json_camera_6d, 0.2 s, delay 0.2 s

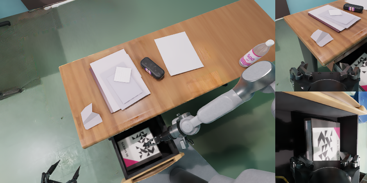R 62 315 893, -67 50 55, -63 1 -78, 87. L -278 296 606, 16 -45 88, 98 20 -7, 87. Camera 1024, 1 -34 -94
{"right": {"position": [0.062, 0.315, 0.893], "rotation": [0.394, 0.864, -0.312, -0.632, 0.008, -0.775], "gripper": 0.087}, "left": {"position": [-0.278, 0.296, 0.606], "rotation": [0.148, -0.867, -0.475, 0.976, 0.205, -0.069], "gripper": 0.087}}

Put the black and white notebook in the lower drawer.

{"right": {"position": [0.064, 0.324, 0.921], "rotation": [0.392, 0.866, -0.310, -0.763, 0.118, -0.636], "gripper": 0.088}, "left": {"position": [-0.278, 0.296, 0.606], "rotation": [0.149, -0.867, -0.476, 0.976, 0.205, -0.068], "gripper": 0.088}}
